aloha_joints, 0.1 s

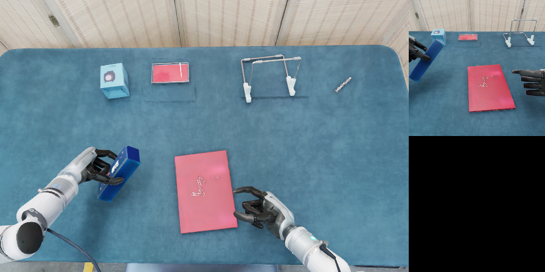R joints 6 -85 34 -109 -28 17 9, 325 -122 132, 34 89 29, 73 -6 -68, 77, tips -21 81 129, -36 148 138, -34 87 88, -48 86 75, -63 84 62. L joints -84 -69 23 -109 5 47 -49, 408 176 122, 2 -88 -48, 89 24 -39, 50, tips 10 96 120, 29 138 138, 35 91 91, 42 91 65, 60 93 55. Camera 209 -59 848, 38 2 -93, 0 -100 -3
[-1.465, -1.198, 0.397, -1.903, 0.085, 0.814, -0.859, 0.47, 0.010, 0.096, 0.120, 0.029, 0.138, 0.138, 0.035, 0.091, 0.091, 0.042, 0.091, 0.065, 0.060, 0.093, 0.055, 0.111, -1.484, 0.601, -1.908, -0.482, 0.300, 0.150, 0.74, -0.021, 0.081, 0.129, -0.036, 0.148, 0.138, -0.034, 0.087, 0.088, -0.048, 0.086, 0.075, -0.063, 0.084, 0.062]

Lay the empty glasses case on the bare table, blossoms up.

[-1.520, -1.275, 0.512, -1.912, -0.030, 0.976, -0.723, 0.30, 0.010, 0.096, 0.120, 0.029, 0.138, 0.138, 0.035, 0.091, 0.091, 0.042, 0.091, 0.065, 0.060, 0.093, 0.055, 0.109, -1.480, 0.602, -1.908, -0.482, 0.298, 0.151, 0.80, -0.021, 0.081, 0.129, -0.036, 0.148, 0.138, -0.034, 0.087, 0.088, -0.048, 0.086, 0.075, -0.063, 0.084, 0.062]
